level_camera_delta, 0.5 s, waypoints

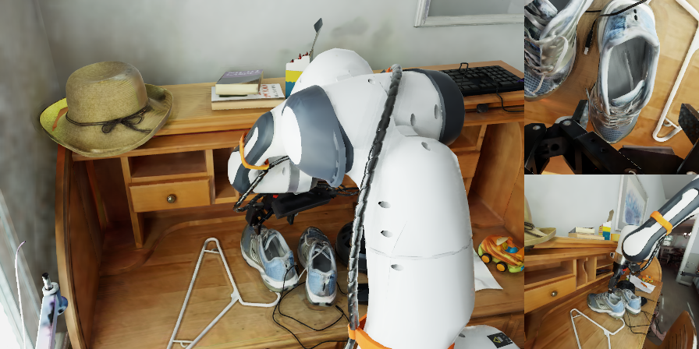R 28 752 930, -8 99 14, -89 -1 -46, 89. Camera 908, 0 54 84, 100 0 0

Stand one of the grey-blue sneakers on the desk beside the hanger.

R492578516502505500499
